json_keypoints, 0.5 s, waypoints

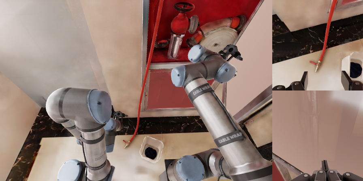R 413 -570 1064, 11 -86 -50, -99 -13 0, 1. L 341 83 559, 33 -13 -93, -27 -96 3, 60. Camera -87 -44 1570, 62 0 -79, -3 -100 -2
{"right": {"points": [400.2, -467.1, 1123.9, 423.4, -569.0, 1064.0, 403.0, -571.6, 1064.0]}, "left": {"points": [300.5, 98.8, 671.3, 329.7, 45.1, 560.6, 351.4, 121.6, 557.9]}}

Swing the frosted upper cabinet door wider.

{"right": {"points": [380.3, -522.2, 1124.2, 402.7, -624.2, 1064.3, 382.6, -626.6, 1064.2]}, "left": {"points": [245.1, 5.5, 499.9, 266.3, -50.6, 388.5, 294.0, 24.7, 384.8]}}
